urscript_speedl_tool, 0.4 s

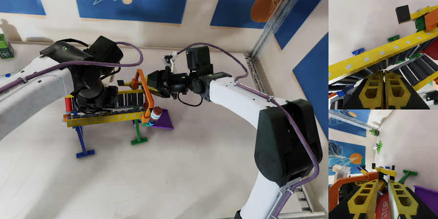R 8 545 432, -90 41 13, 43 89 16, 18. L -106 543 338, 10 97 23, 99 -10 -2, 0. Camera 699, 10 84 54, 99 -12 0

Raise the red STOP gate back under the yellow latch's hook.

speedl(in_tool([-0.001, 0.006, 0.000, -0.02, 0.00, 0.01]), a=5) # right
rq_move(208) # right
speedl(in_tool([0.000, -0.001, 0.000, 0.00, 0.00, 0.00]), a=5) # left
rq_move(255) # left
